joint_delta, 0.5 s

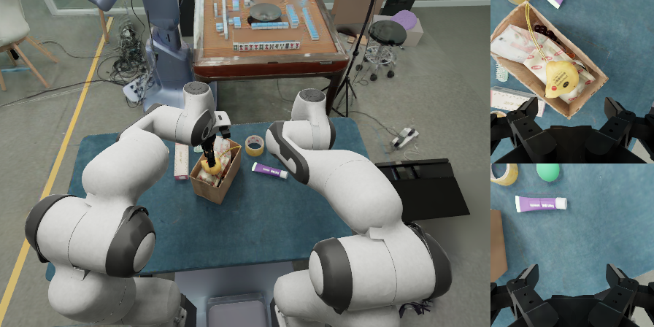R joints 5 -19 -4 -139 -1 120 -19, 437 -245 285, 0 0 -100, -41 -91 0, 85. L joints -3 -3 -17 -124 -1 121 10, 491 65 275, 0 0 -100, -96 -27 0, 85. Camera -129 -33 1147, 55 -4 -83, -5 -100 1

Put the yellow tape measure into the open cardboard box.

L500501500502500500500500
